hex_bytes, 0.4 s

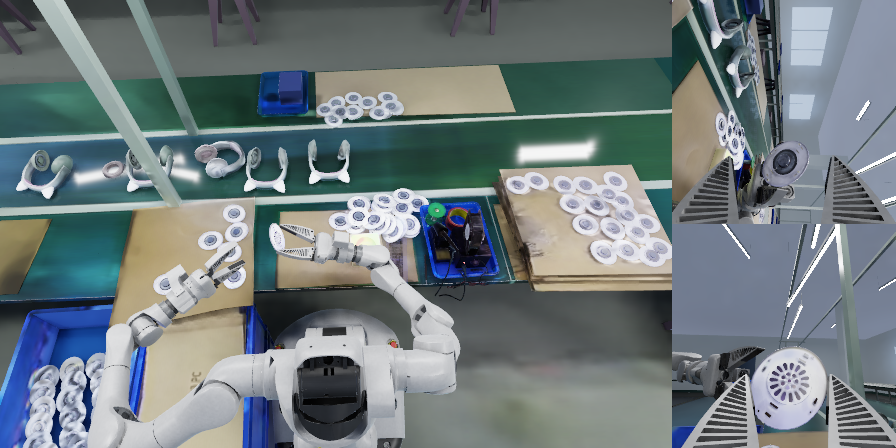R -202 1149 665, -93 -36 3, 4 -2 100, 82. L -340 1144 608, 70 4 71, 1 -100 5, 104. Camera 1414, -2 85 53, 100 3 0

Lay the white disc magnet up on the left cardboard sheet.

8647BD8CD7EA9178125297238AA8CF70B7B474A213
